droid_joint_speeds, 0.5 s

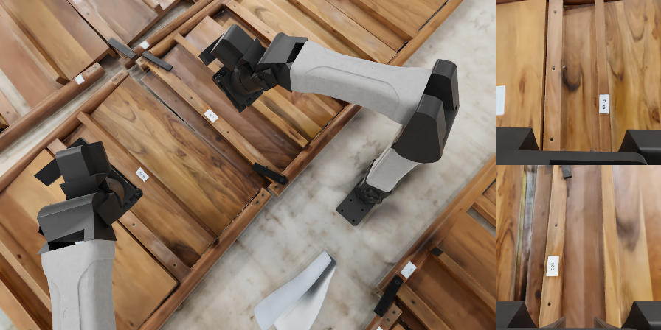R joints 15 101 87 -46 8 12, 400 -239 141, 53 0 -85, 1 -100 0, 33. L joints -31 116 114 -61 -17 -28, 406 116 165, 52 2 -85, 1 -100 -2, 29. Camera 146 -1 753, 20 -20 -96, -73 -69 -1

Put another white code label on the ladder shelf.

done
